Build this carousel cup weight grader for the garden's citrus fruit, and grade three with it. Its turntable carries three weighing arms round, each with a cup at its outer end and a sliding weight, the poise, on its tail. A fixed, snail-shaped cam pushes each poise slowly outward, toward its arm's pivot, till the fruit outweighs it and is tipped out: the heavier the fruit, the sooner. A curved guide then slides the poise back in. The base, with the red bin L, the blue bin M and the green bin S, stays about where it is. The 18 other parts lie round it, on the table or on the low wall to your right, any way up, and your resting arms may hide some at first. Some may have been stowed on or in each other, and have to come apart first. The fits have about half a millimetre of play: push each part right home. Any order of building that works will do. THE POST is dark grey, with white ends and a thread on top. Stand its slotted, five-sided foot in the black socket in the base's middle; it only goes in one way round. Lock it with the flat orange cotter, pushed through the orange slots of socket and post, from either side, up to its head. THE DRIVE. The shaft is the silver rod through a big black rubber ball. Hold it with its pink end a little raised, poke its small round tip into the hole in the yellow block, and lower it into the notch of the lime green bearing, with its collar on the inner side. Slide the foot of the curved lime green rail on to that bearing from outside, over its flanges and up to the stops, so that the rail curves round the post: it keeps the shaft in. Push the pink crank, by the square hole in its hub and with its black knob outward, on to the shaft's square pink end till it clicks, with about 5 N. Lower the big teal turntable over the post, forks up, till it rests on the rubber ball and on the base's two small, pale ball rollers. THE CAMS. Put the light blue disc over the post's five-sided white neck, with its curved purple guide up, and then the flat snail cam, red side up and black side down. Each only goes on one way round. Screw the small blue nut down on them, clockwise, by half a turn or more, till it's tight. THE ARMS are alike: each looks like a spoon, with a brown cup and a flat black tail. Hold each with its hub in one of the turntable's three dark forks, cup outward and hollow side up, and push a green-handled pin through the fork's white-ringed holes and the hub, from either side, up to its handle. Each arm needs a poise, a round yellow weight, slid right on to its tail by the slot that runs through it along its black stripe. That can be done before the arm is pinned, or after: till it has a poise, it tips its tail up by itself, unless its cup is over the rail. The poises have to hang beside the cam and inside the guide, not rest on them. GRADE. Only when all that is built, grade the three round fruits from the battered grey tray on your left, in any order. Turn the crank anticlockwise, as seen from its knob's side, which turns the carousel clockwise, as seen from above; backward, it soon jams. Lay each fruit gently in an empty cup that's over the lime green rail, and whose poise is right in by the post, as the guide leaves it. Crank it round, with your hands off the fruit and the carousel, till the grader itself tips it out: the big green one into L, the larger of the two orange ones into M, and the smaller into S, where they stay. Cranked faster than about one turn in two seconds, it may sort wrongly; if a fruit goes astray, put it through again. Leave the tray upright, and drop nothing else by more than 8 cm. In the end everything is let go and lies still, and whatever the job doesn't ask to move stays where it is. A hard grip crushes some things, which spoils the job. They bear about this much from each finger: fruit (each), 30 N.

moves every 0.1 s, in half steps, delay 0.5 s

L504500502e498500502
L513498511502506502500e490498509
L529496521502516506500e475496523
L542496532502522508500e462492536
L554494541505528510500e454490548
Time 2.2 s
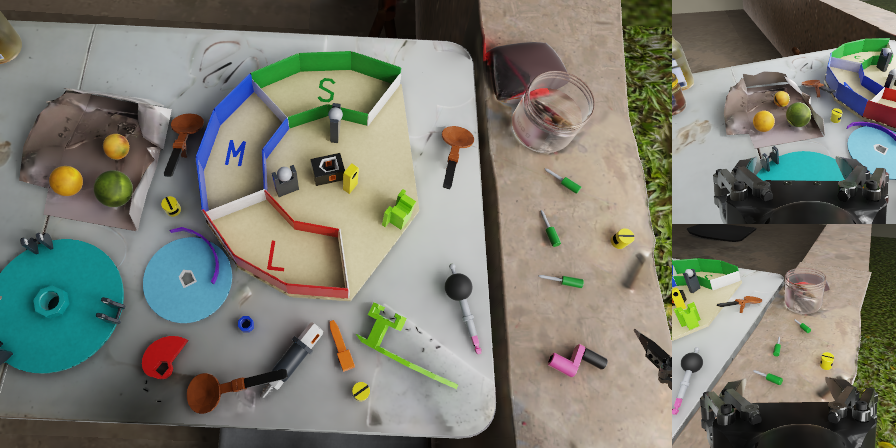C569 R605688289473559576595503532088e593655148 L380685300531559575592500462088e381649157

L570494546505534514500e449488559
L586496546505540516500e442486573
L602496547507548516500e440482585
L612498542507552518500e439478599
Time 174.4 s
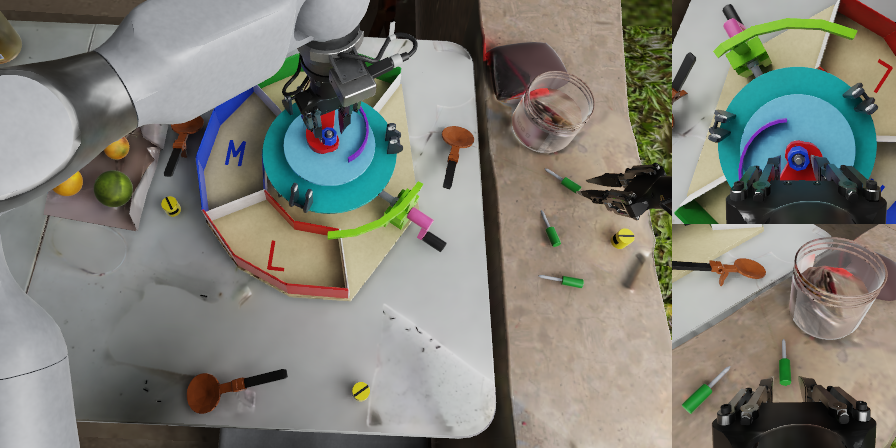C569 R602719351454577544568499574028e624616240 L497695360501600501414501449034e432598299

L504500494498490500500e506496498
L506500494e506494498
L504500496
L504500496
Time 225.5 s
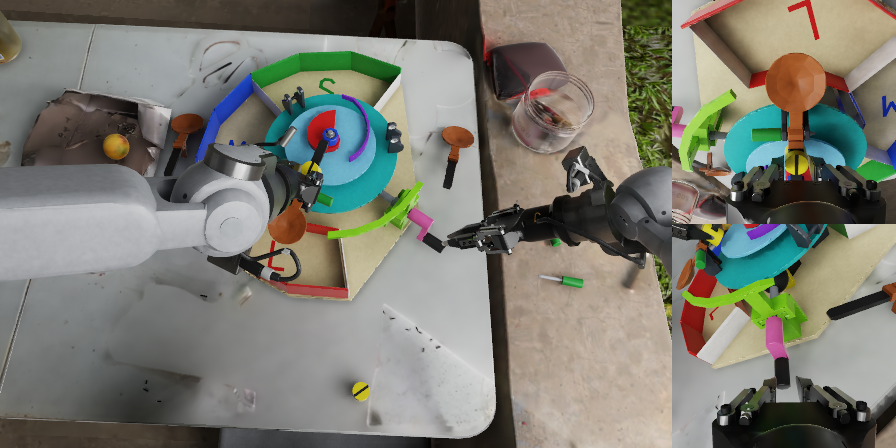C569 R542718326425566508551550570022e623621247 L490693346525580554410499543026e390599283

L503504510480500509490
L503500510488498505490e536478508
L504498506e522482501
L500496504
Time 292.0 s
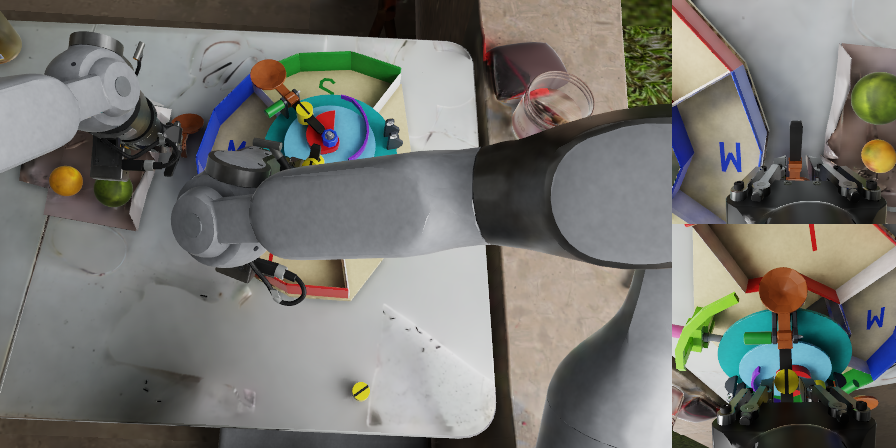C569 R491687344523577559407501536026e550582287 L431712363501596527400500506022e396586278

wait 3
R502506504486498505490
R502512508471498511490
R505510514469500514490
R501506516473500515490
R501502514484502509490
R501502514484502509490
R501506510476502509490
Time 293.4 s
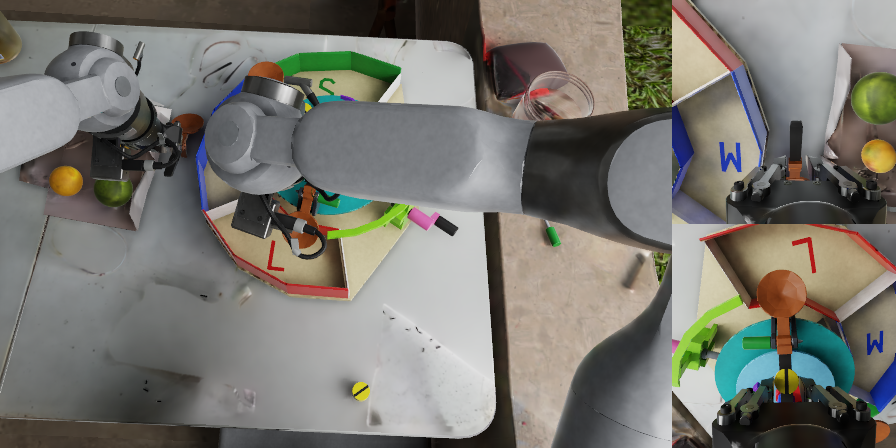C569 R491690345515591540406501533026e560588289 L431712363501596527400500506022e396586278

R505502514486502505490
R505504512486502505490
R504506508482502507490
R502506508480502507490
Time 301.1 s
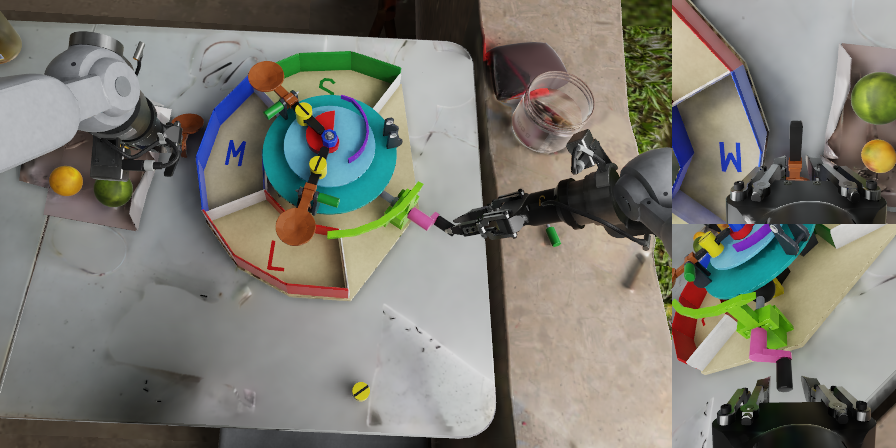C569 R544717332426566507551550570034e621621251 L431712363501596527400500506022e396586278

R492506500
R494502500
hold
hold
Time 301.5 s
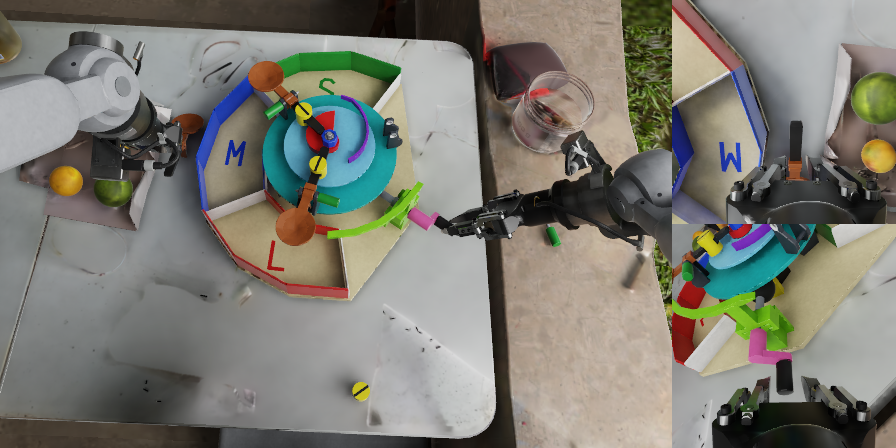C569 R543718332426567507551550570034e620620253 L431712363501596527400500506022e396586278

hold
R498500502500500500467
R500500502500500500467
R500500500500500500478
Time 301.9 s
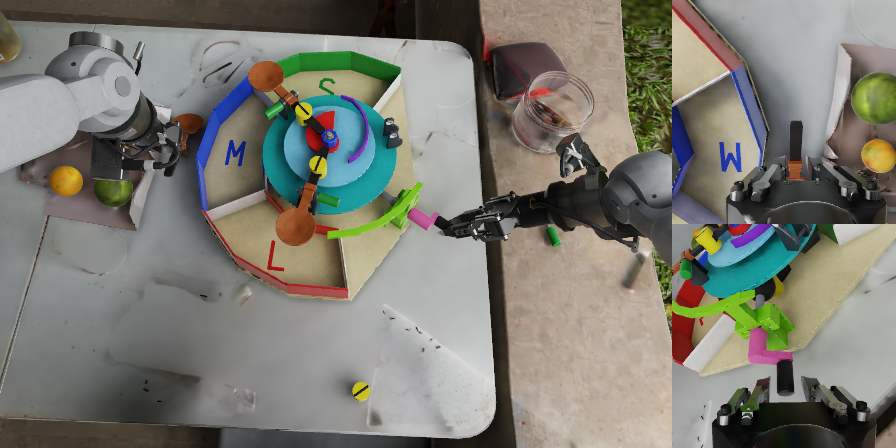C569 R542719332426567507551550570034e620621254 L431712363501596527400500506022e396586278

R500500500500502500483
R500500500500502500483
R500500500500500500483
hold
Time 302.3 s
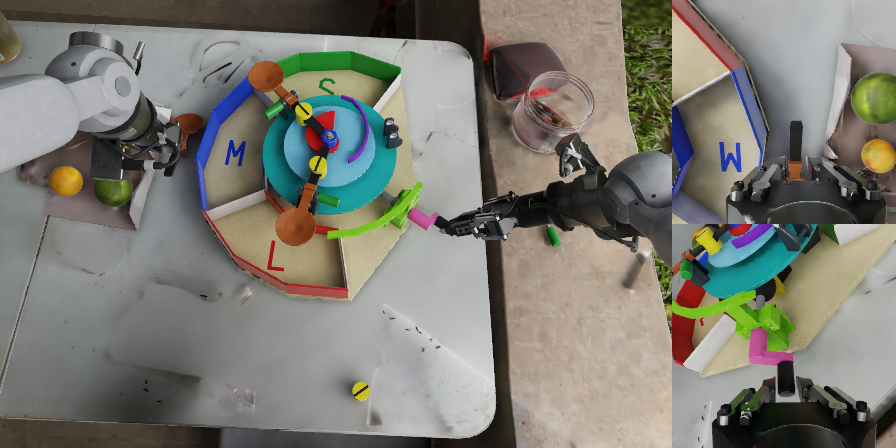C569 R542719332426567507551550570022e620621254 L431712363501596527400500506022e396586278

hold
hold
hold
R506486506
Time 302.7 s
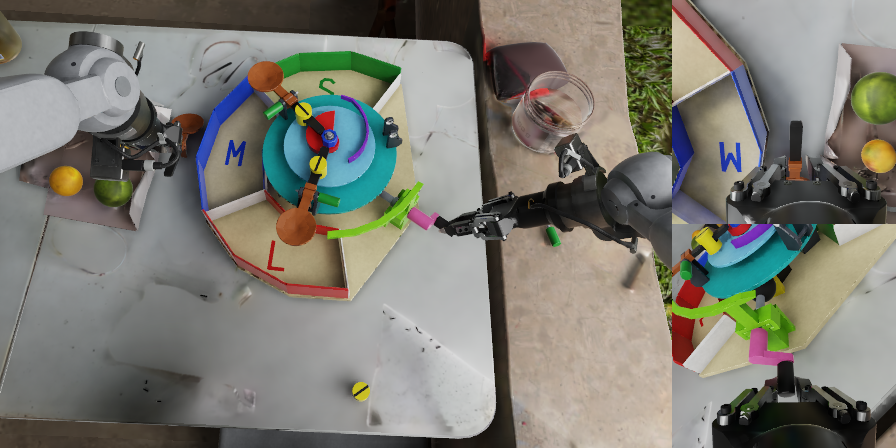C569 R542719332426566507551550570019e620620254 L431712363501596527400500506022e396586278

R509474512
R507464512
R502462506
R498464498
R492466492
R487470483e503476482
R485472479e501474482
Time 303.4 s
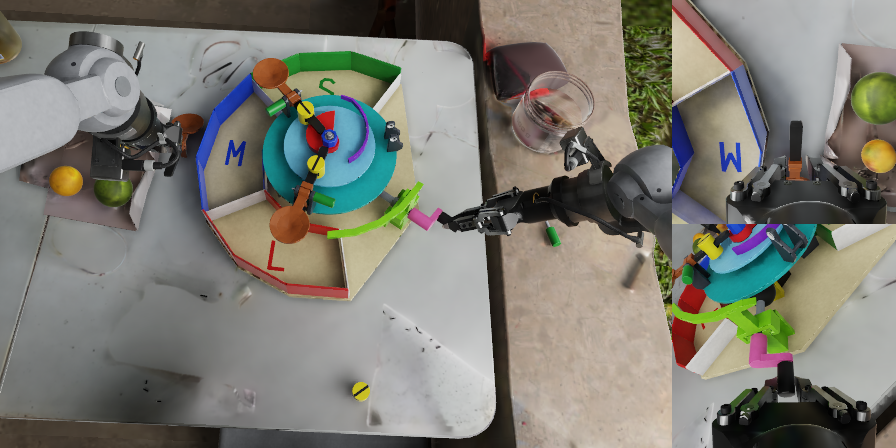C569 R543717333426567507552550570019e620620254 L431712363501596527400500506022e396586278

R483482475
R481488475
R485494479
R483498479
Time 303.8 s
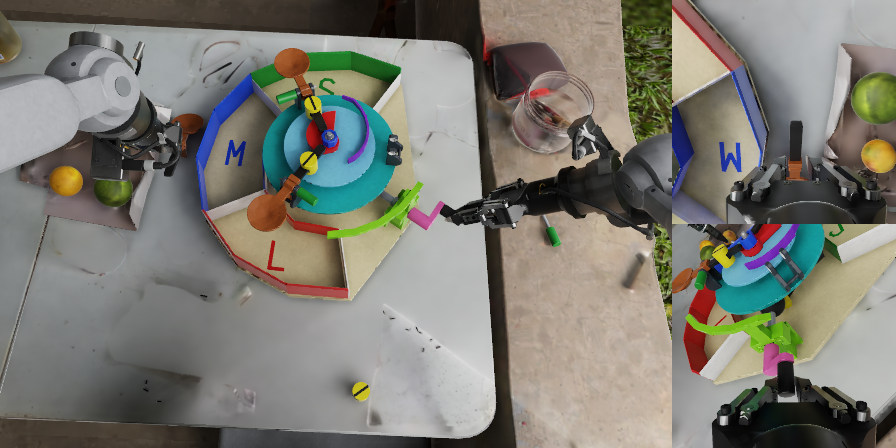C569 R542709333426567507552550570019e621617250 L431712363501596527400500506022e396586278

R483504477e498484494
R485504477e496480498
R485512479
R485516479
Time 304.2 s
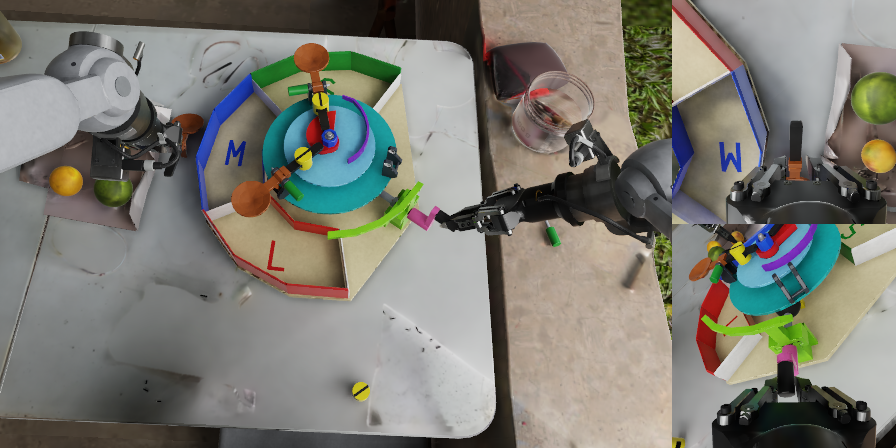C569 R539706329426567508552549570019e622614247 L431712363501596527400500506022e396586278

R487516481
R491520486
R493524488e494492510
R495522490e493490512
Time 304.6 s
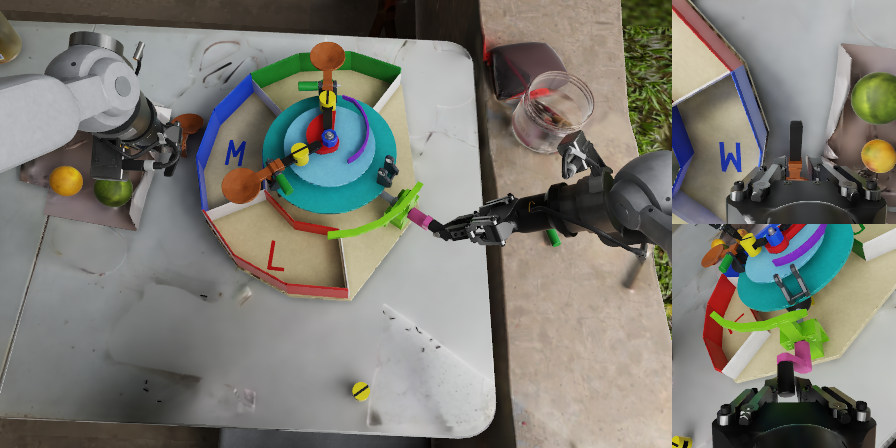C569 R537706325426567508552549570019e622613246 L431712363501596527400500506022e396586278

R498524496
R498528498
R500524498
R504522504
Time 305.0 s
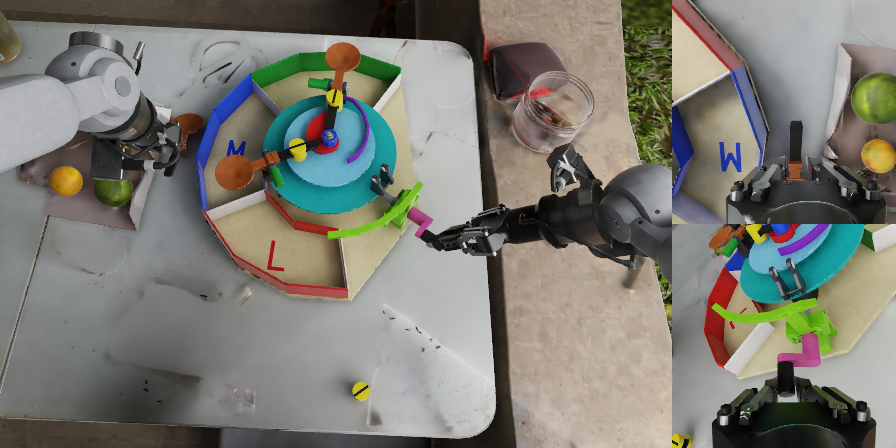C569 R534709322426567507551549570019e622613245 L431712363501596527400500506022e396586278

R508524508
R508522508
R509518510
R509514512
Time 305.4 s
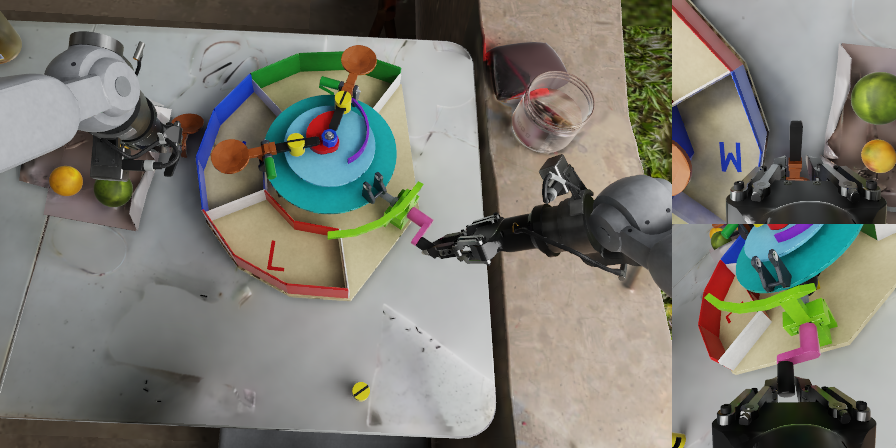C569 R533715321426567507551549570019e621613248 L431712363501596527400500506022e396586278

R509512512
R509510512
R509506512
R509504512
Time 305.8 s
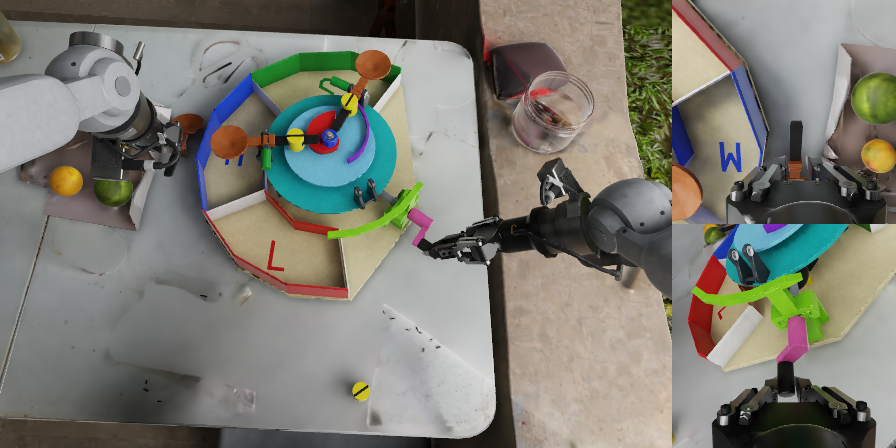C569 R534719322426567507551549570019e620614251 L431712363501596527400500506022e396586278

R507504512
R507502510
R507502510
R507502510
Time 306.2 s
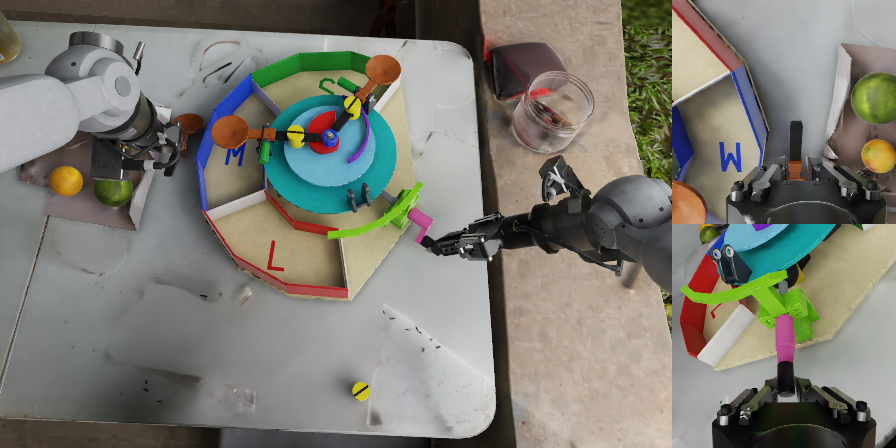C569 R536721325426567507551550570019e619614254 L431712363501596527400500506022e396586278

R506502508
R506500506
R506498506
R506498508
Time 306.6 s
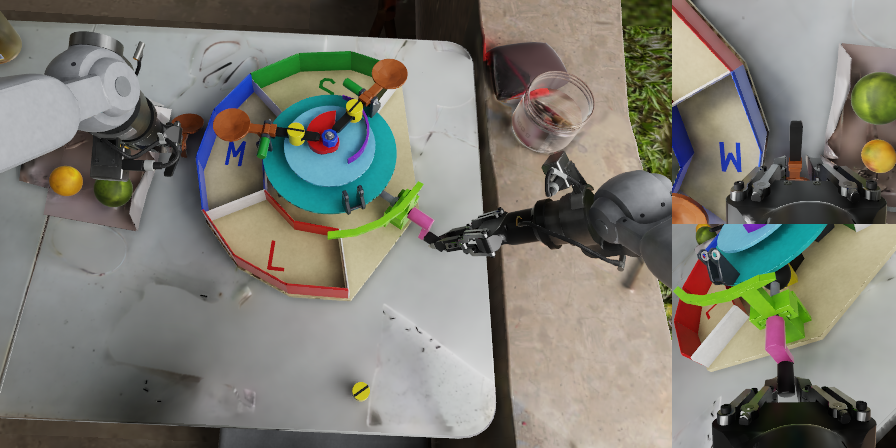C569 R538722326426567507551550570019e618614255 L431712363501596527400500506022e396586278

R506498508
R506496508
R506496508
R506496508
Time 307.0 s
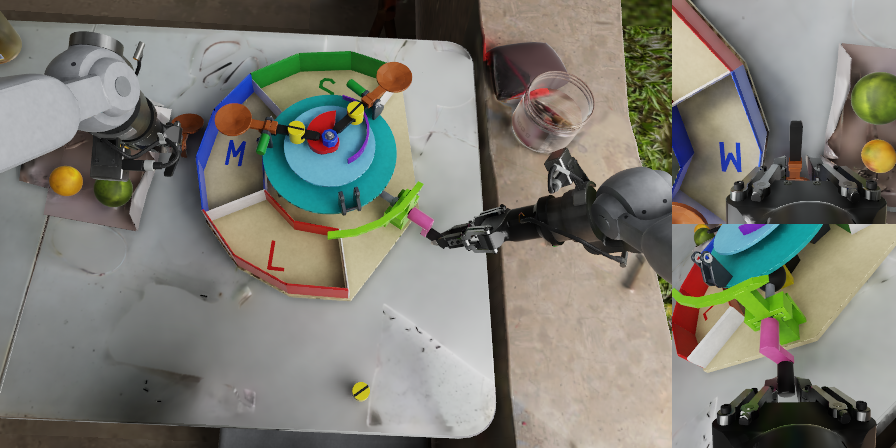C569 R539722328426567507551550570019e618615256 L431712363501596527400500506022e396586278

R504498508
R502500504
hold
hold
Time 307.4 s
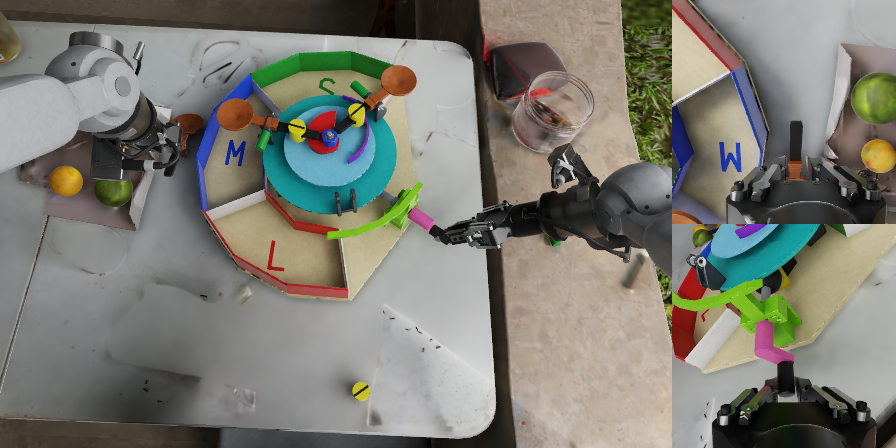C569 R540721329426567507551549570019e617614257 L431712363501596527400500506022e396586278

hold
R507490510
R513480519
R513470521
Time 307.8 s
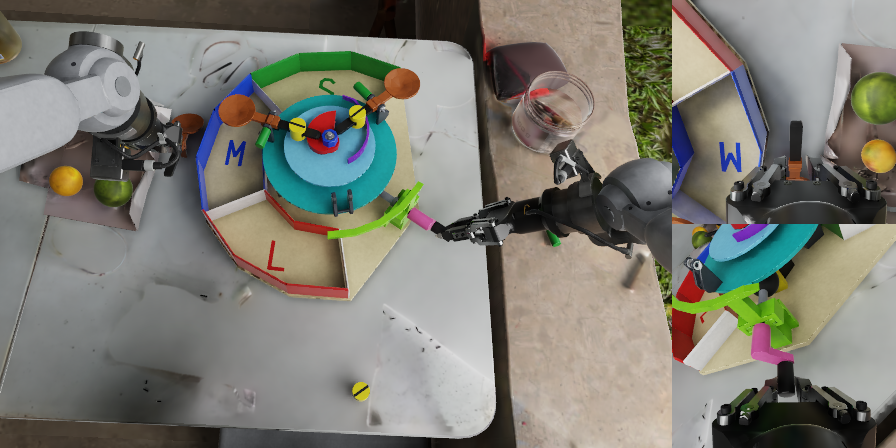C569 R541721330426567507551550570019e617614257 L431712363501596527400500506022e396586278

R509464516
R504462508
R500462502
R494464492
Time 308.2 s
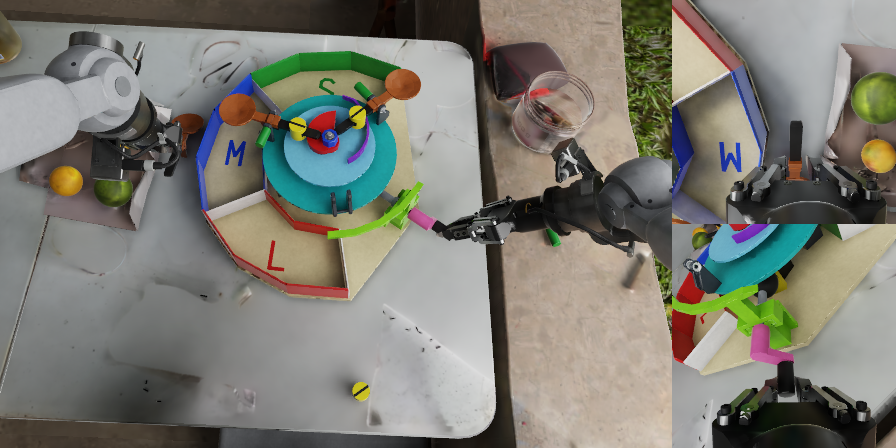C569 R541720331426567507551550570019e617614257 L431712363501596527400500506022e396586278

R491466486
R485474481
R483478477
R481486473
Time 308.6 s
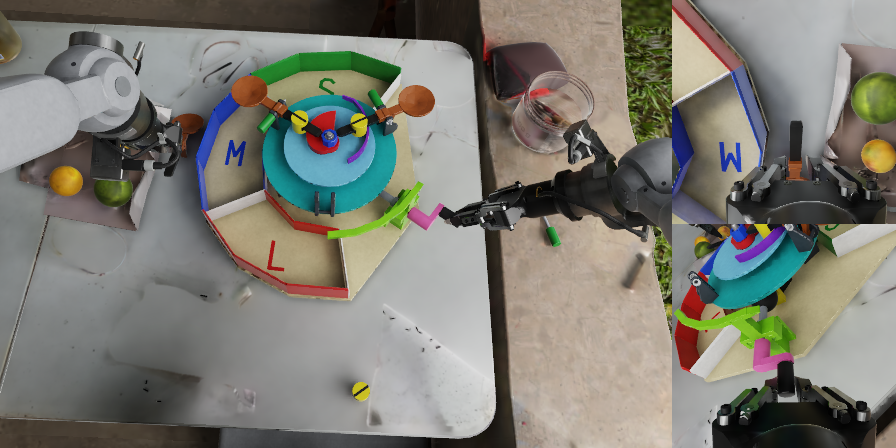C569 R543713334426567507552550570019e617612256 L431712363501596527400500506022e396586278

R479492473
R483496477e498486492
R483502477e496484496
R483508475
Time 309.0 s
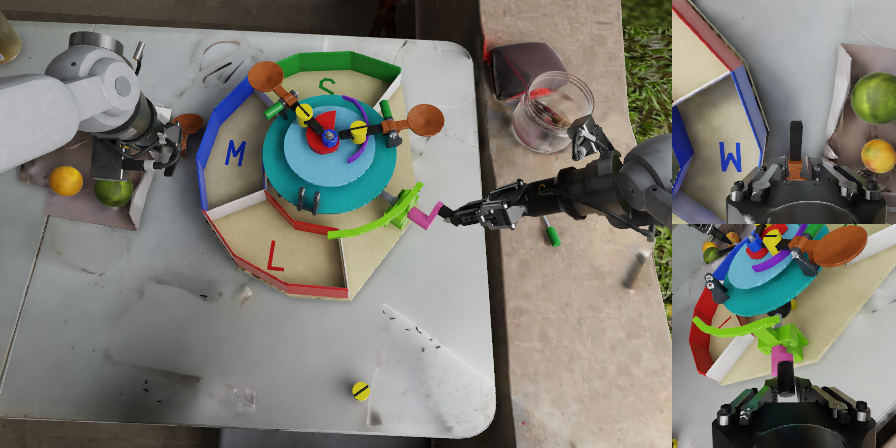C569 R541707331426567508552550570019e618610252 L431712363501596527400500506022e396586278

R485508477
R487514479
R487520481
R489518483
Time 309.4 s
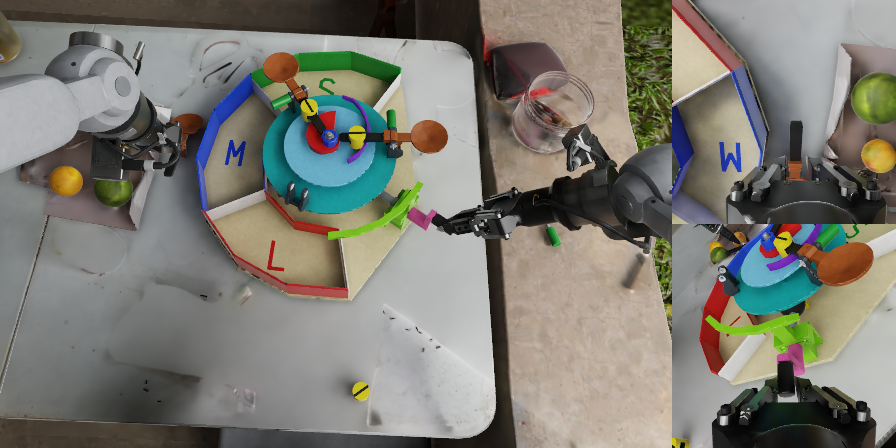C569 R538706327426567508552549570019e619609248 L431712363501596527400500506022e396586278

R493522488
R494526492e495498512
R494524492e493498512
R500524498
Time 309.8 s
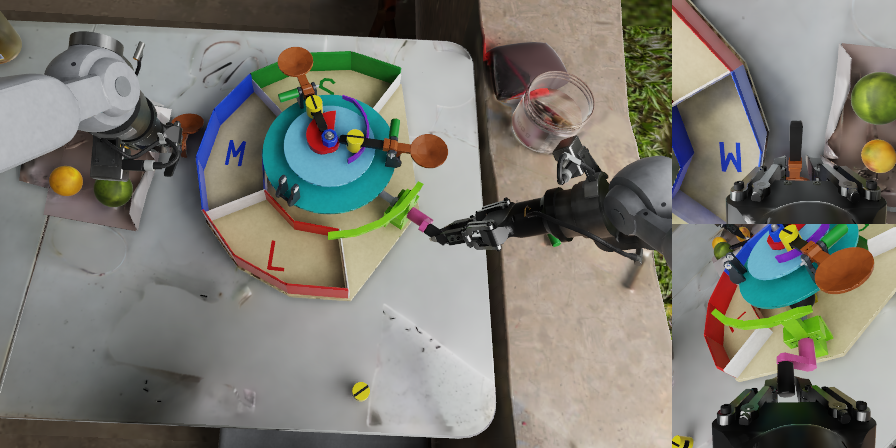C569 R535708323426567508551550570019e620608248 L431712363501596527400500506022e396586278

R502526500
R502524502
R506520506
R508518508
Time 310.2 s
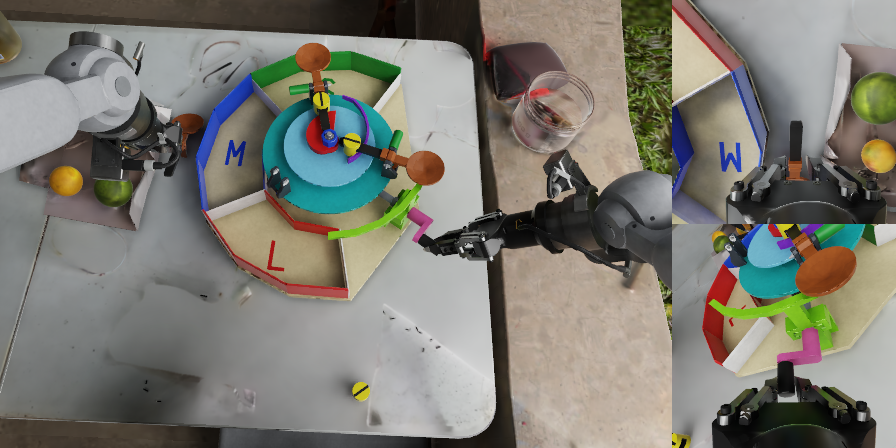C569 R534711321425566507551550570019e620609249 L431712363501596527400500506022e396586278

R508516508
R506514508
R508512508
R508508508
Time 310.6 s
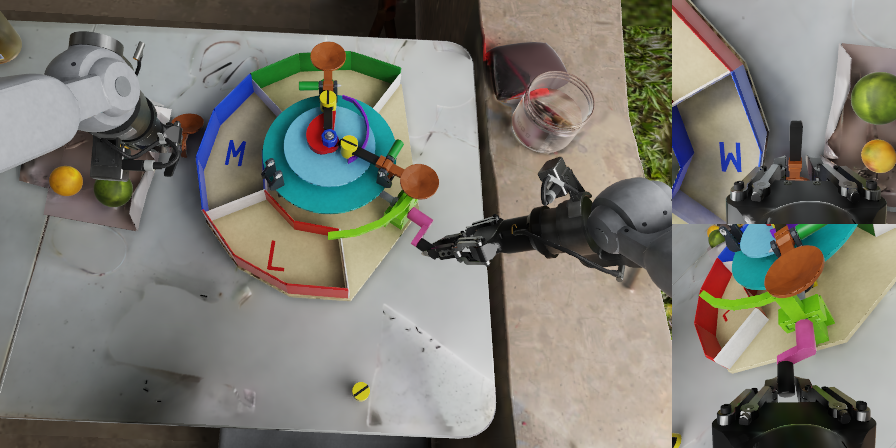C569 R534717322426566507551550570019e619610251 L431712363501596527400500506022e396586278

R508506508
R507506510
R507506510
R506506508
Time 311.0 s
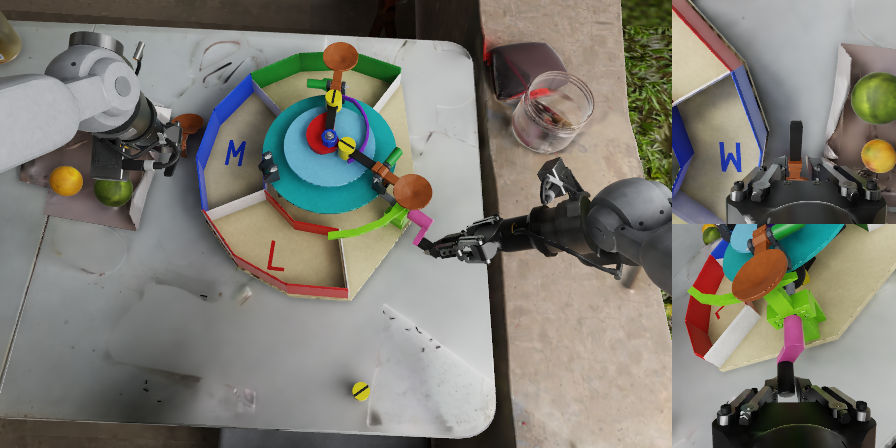C569 R535720323426566507551550570019e618611254 L431712363501596527400500506022e396586278

R504504506
R504502504
R506500506
R506500508
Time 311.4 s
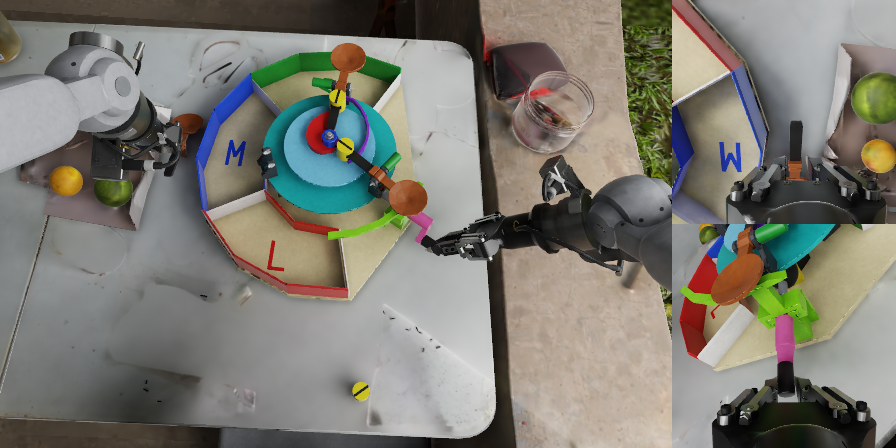C569 R536721325426567507551550570019e617611256 L431712363501596527400500506022e396586278

R506500508
R506500508
R506500508
R506500508
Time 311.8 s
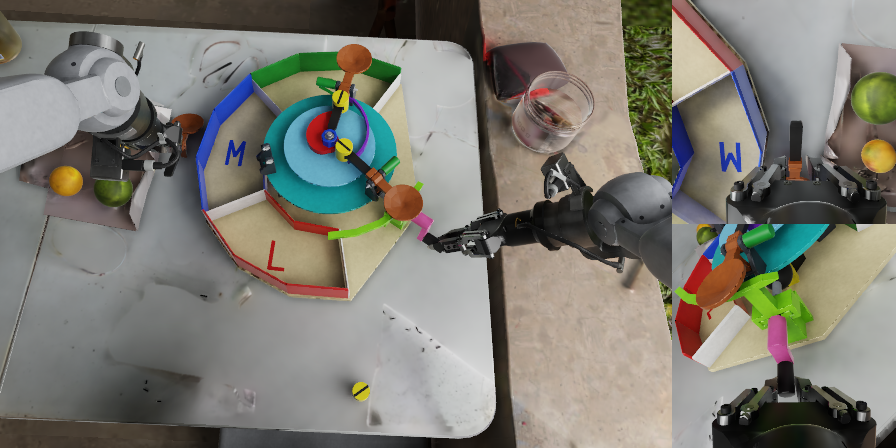C569 R537722326426567507551550570019e617612257 L431712363501596527400500506022e396586278

R504500508
R502500504
hold
hold
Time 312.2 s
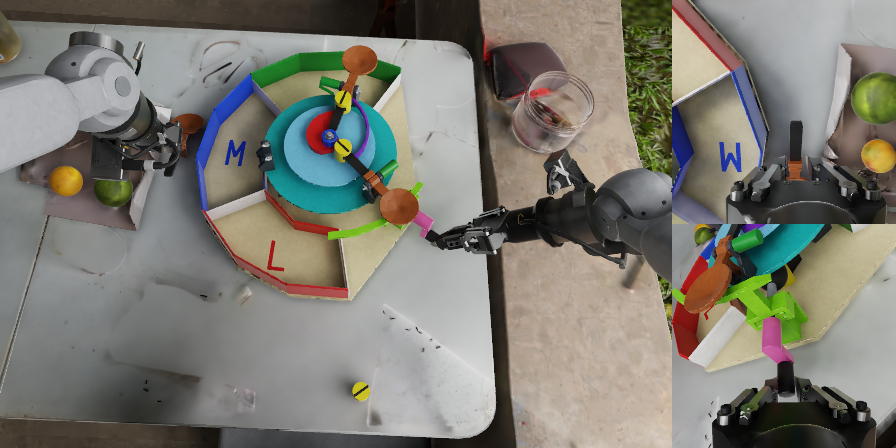C569 R538722327426567507551550570019e616612258 L431712363501596527400500506022e396586278

hold
R500500500500500500517
R500500500500500500517
R500500500500500500514
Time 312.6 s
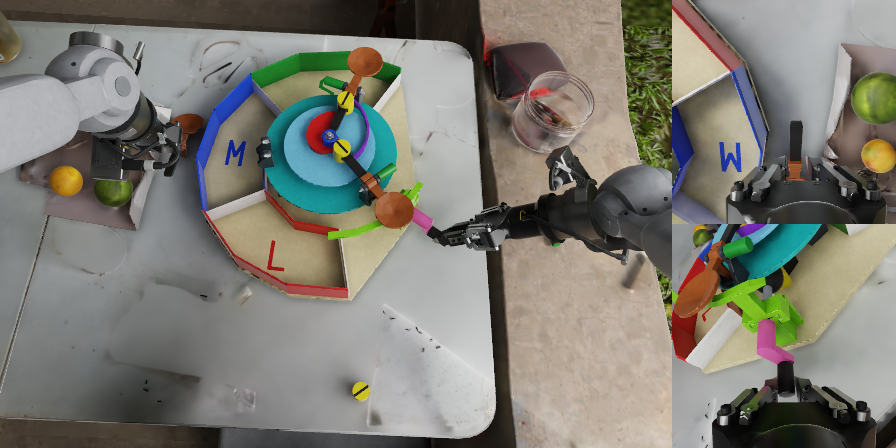C569 R539722329426567507551550570019e616612258 L431712363501596527400500506022e396586278

hold
hold
hold
hold
R520484497
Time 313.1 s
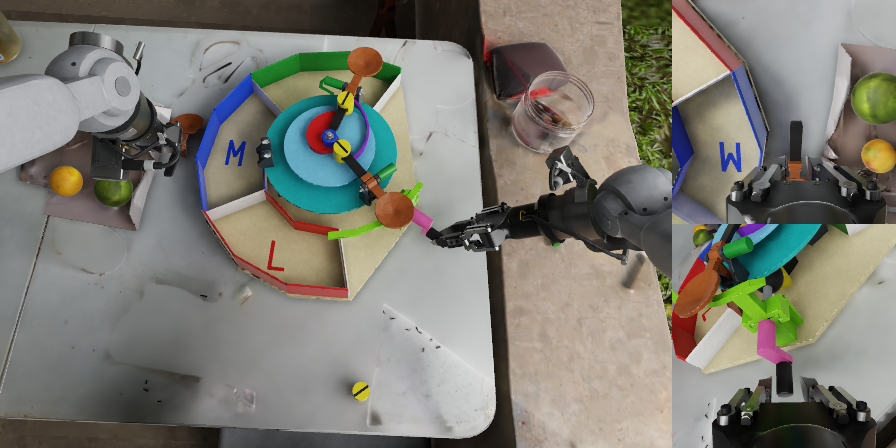C569 R539722329426567507551550570032e616612258 L431712363501596527400500506022e396586278

R538466496
R530474502
R510492503
hold
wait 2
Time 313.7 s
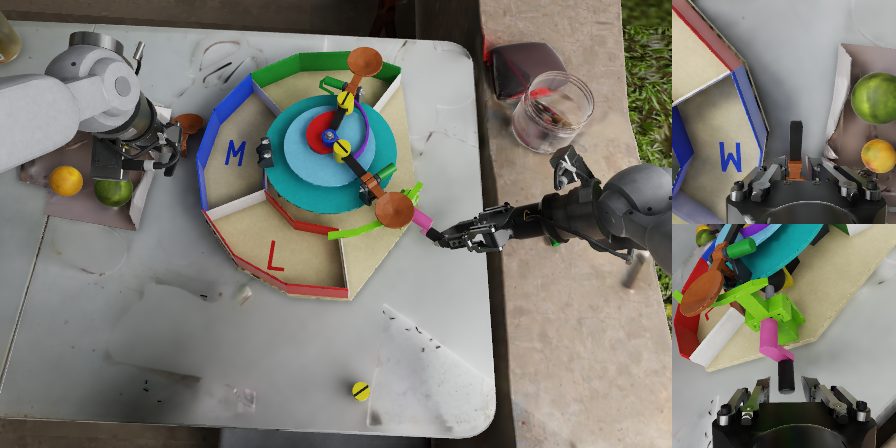C569 R541719328426566507551550570034e616611257 L431712363501596527400500506022e396586278

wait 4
R502500502500502498500e500498498
R507502510502506494500e500492494
R515502521505514490500e499482490
R525502525505520486500e499472484
R535502526505524480500e497466480
R545500526503528476500e497462476
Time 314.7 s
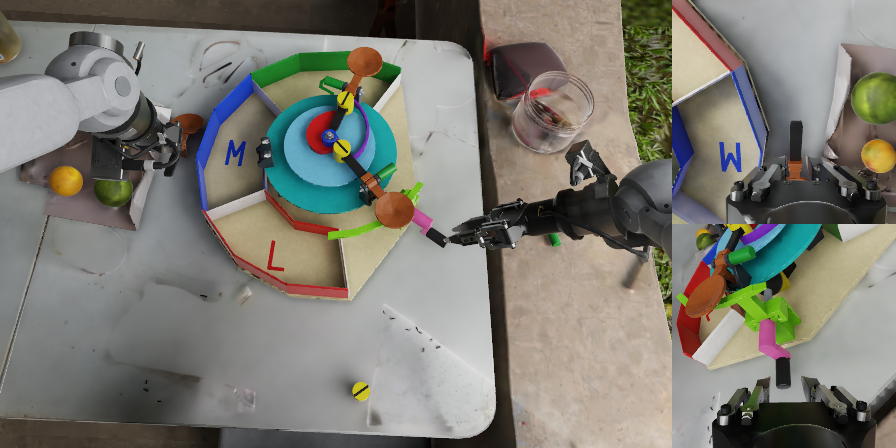C569 R544717328426567508552549570034e617610254 L431712363501596527400500506022e396586278

R555500519503530474500e495460472
R568500509503530472500e496458466
R576498496502532470500e496458462
R581496488500532470500e496460460
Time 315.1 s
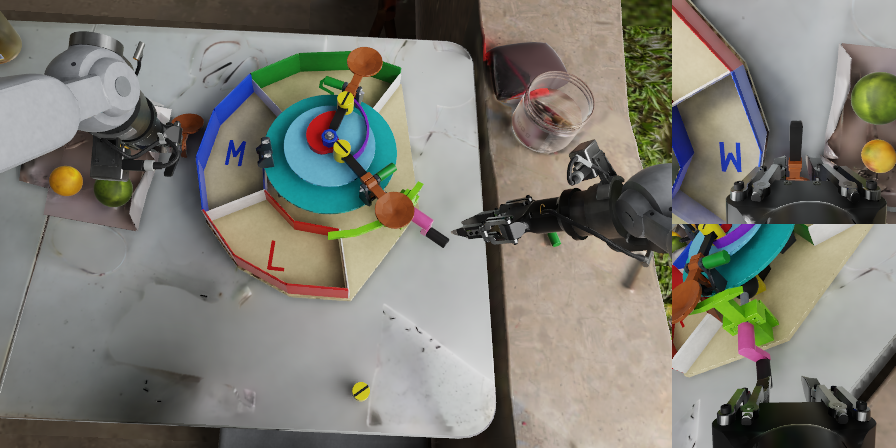C569 R548718332432572516562544565034e617607252 L431712363501596527400500506022e396586278

R579494476500528470500e496466460
R576492468497526472500e496470462
R566492463497522478500e496474464
R556492467497518482500e496480470
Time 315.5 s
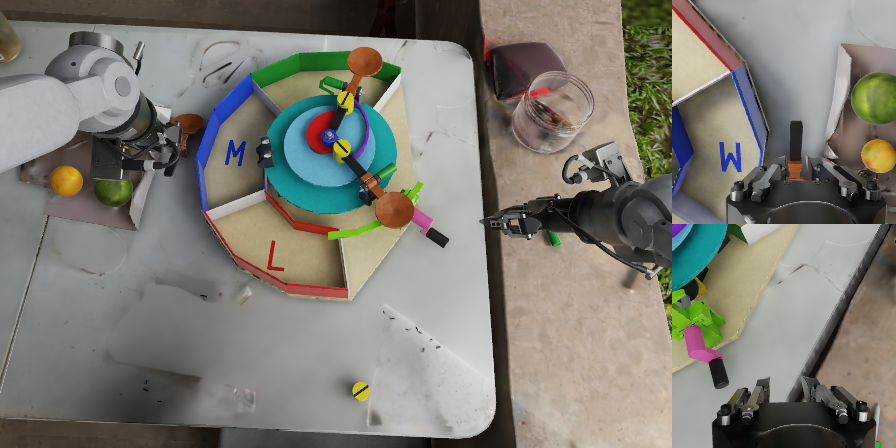C569 R561719337453582531582528550034e617600247 L431712363501596527400500506022e396586278

R541494472497514486500e497486478
R523494483499508490500e499490486
R508496492e498496494
hold
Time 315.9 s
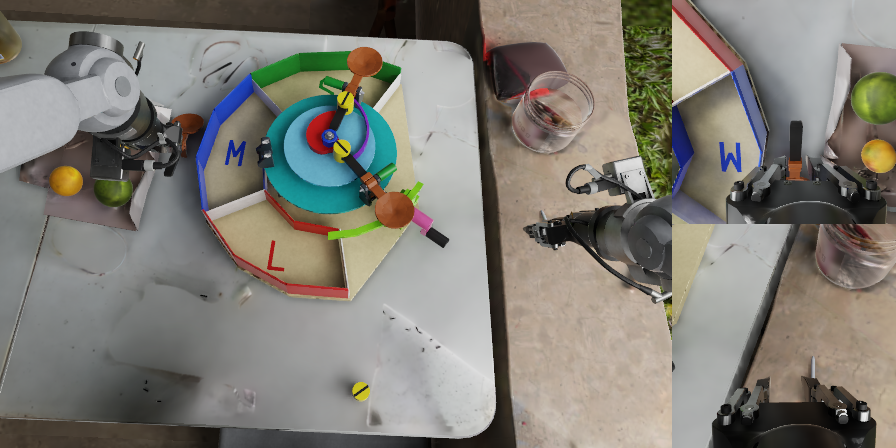C569 R581719332483591539596506527034e616592238 L431712363501596527400500506022e396586278

hold
hold
hold
R500504502502498496493
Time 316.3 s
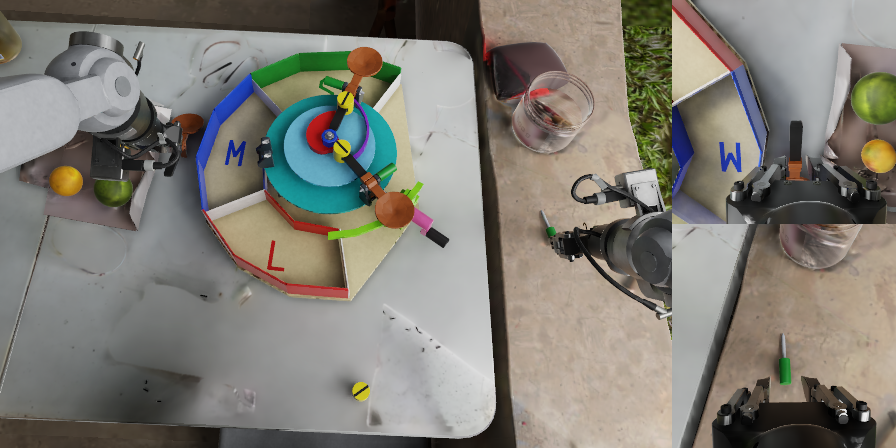C569 R588718327494592538598498519034e616590234 L431712363501596527400500506022e396586278

R498508504502498494493
R496512504502498494495e478480531
R496510506502498494500e474474533
R498510498
R498508500
R498506506
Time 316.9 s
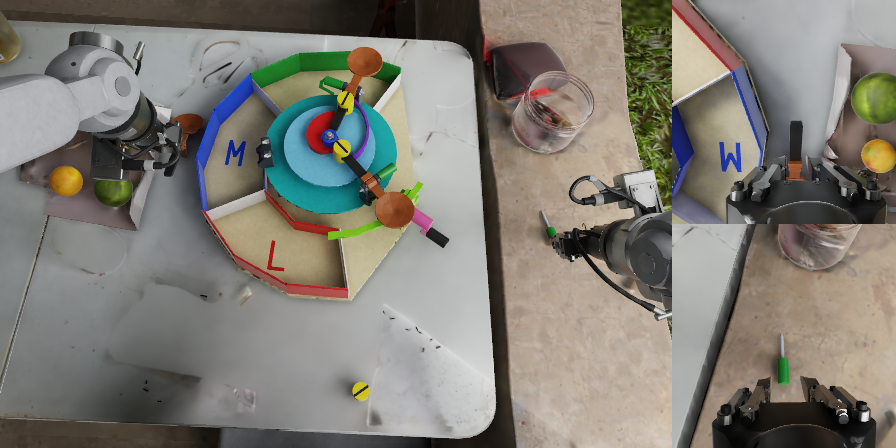C569 R589718328496592539598496519032e616590234 L431712363501596527400500506022e396586278

R500508506e489494517
R502508506e489492519
R504510504
R502510504
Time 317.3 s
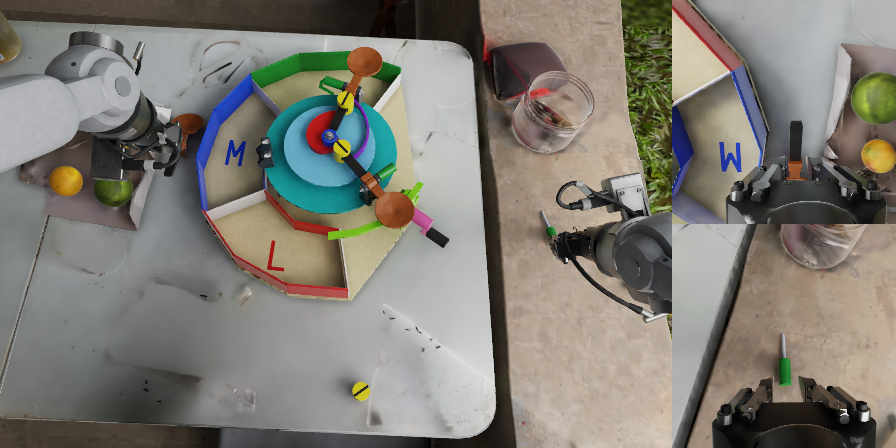C569 R588720328499592540598492520028e612587238 L431712363501596527400500506022e396586278

R500508508
R500508508
R502506506
R502502504
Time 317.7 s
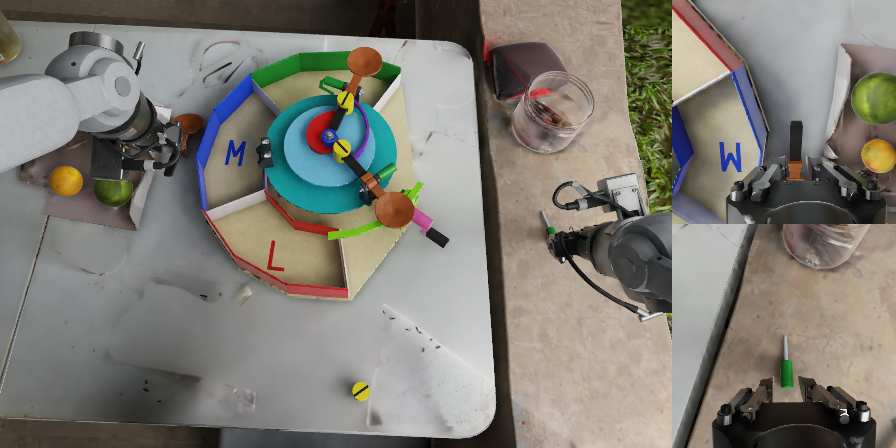C569 R588722329499592540598492520028e611586241 L431712363501596527400500506022e396586278

R502498504
R502498504
R502498504
hold
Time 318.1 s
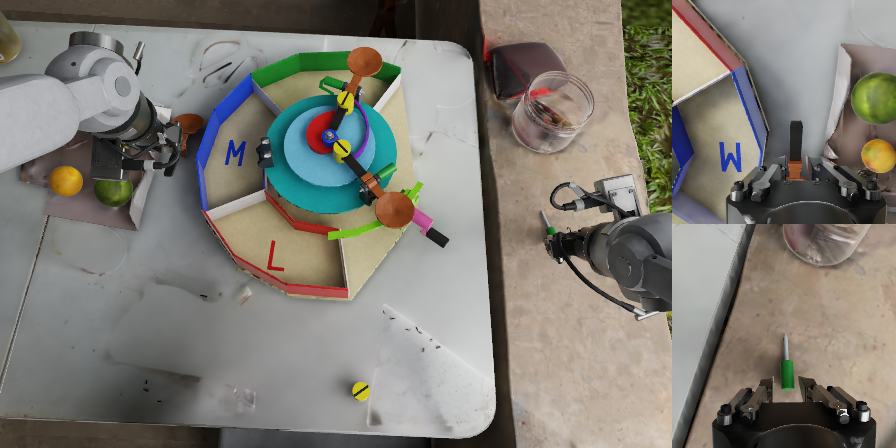C569 R588724329499592539598493520028e611587243 L431712363501596527400500506022e396586278

hold
hold
R500500500500498498473
R500500500500498498473
R500500500500500500484
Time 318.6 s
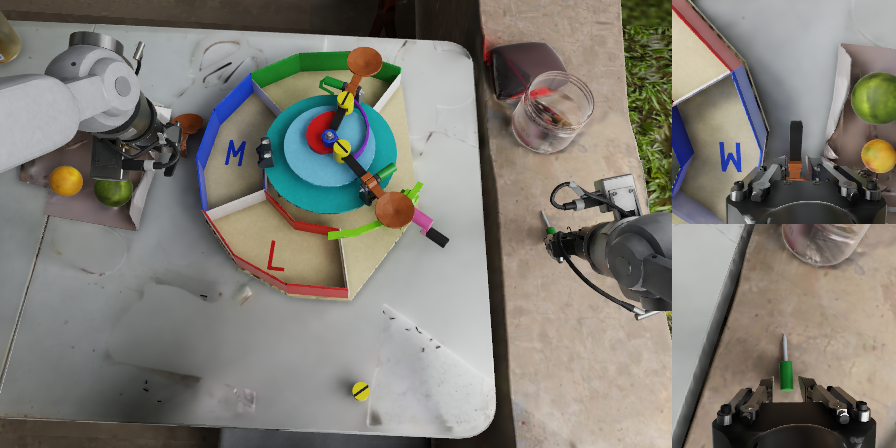C569 R588724329499592539598492520028e611587243 L431712363501596527400500506022e396586278

R500502500500500500488
R498502500500500500488
R500500498500500500488
hold
